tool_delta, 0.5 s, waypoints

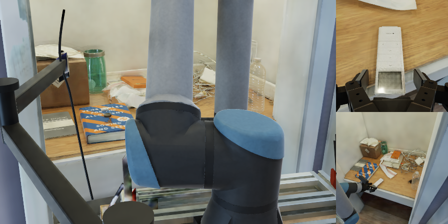R 19 477 1090, 0 71 71, 100 0 0, 65. Camera 501, 0 36 93, 100 0 0

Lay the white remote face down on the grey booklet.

R499500502500500501460
